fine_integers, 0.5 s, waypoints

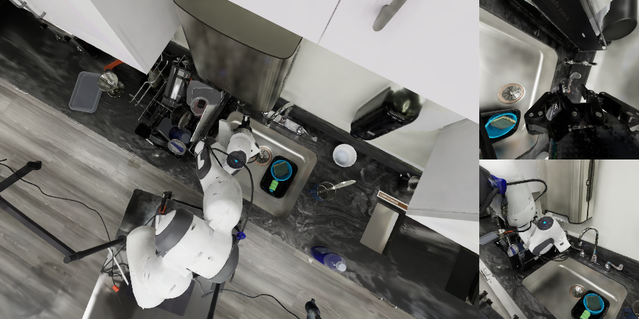R 654 -147 301, 67 8 -74, 73 12 67, 48. Camera 304 -224 1346, 16 5 -99, 31 -95 0
65384,-14683,30061,16653,19299,7294,4846

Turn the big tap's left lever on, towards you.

69145,-14499,30822,17142,18451,7659,4881
